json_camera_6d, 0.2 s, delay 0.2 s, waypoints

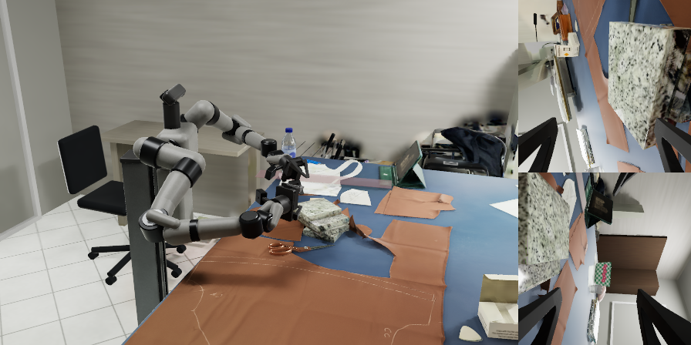R 131 79 1587, 62 -20 76, 5 -96 -29, 64. L 160 42 1773, 47 64 -61, -19 75 64, 79. Base. Camera 793, 0 -94 -34
{"right": {"position": [0.131, 0.079, 1.587], "rotation": [-0.785, -0.220, 0.580, 0.053, -0.955, -0.291], "gripper": 0.064}, "left": {"position": [0.160, 0.042, 1.773], "rotation": [-0.863, 0.186, -0.470, -0.186, 0.747, 0.638], "gripper": 0.079}, "base": [0.000, 0.000, 0.000]}

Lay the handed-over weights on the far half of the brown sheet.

{"right": {"position": [0.130, 0.080, 1.587], "rotation": [-0.787, -0.223, 0.576, 0.054, -0.954, -0.296], "gripper": 0.064}, "left": {"position": [0.160, 0.049, 1.781], "rotation": [-0.870, 0.185, -0.457, -0.118, 0.822, 0.557], "gripper": 0.080}, "base": [0.000, 0.000, -0.002]}
